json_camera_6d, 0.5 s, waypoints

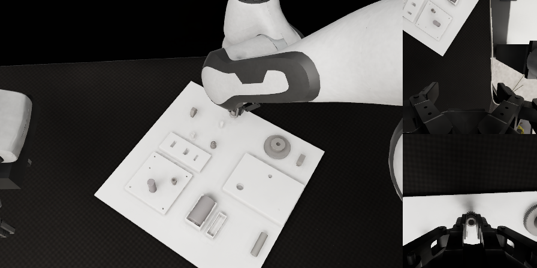R 82 -65 866, -1 50 86, 81 51 -29, 14. L -244 80 472, 1 50 86, 2 86 -50, 85. Camera 771, 0 -50 -87
{"right": {"position": [0.082, -0.065, 0.866], "rotation": [0.584, -0.698, 0.414, 0.812, 0.509, -0.286], "gripper": 0.014}, "left": {"position": [-0.244, 0.080, 0.472], "rotation": [1.000, -0.021, -0.001, 0.018, 0.864, -0.503], "gripper": 0.085}}

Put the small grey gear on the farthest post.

{"right": {"position": [0.082, -0.065, 0.867], "rotation": [0.582, -0.704, 0.407, 0.813, 0.507, -0.284], "gripper": 0.000}, "left": {"position": [-0.244, 0.079, 0.472], "rotation": [1.000, -0.021, -0.001, 0.018, 0.864, -0.503], "gripper": 0.085}}
